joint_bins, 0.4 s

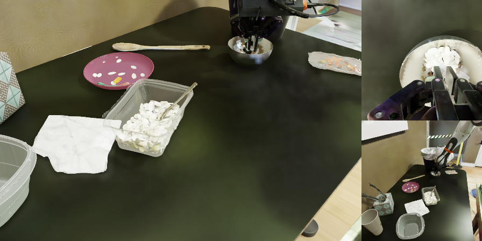R joints -31 38 -1 -115 -13 165 22, 548 -345 66, 14 -17 -97, 67 74 -3, 13. Camera 67 311 435, 60 -50 -62, -65 -76 -1

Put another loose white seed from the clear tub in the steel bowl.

129 138 127 131 127 135 129 0
